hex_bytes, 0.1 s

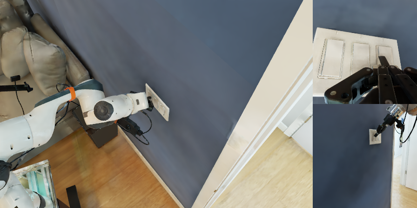R -33 1107 665, 43 71 56, -79 0 61, 0. Camera 1515, 0 87 50, 100 0 0

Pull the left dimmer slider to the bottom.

82B80381F800800800FF2
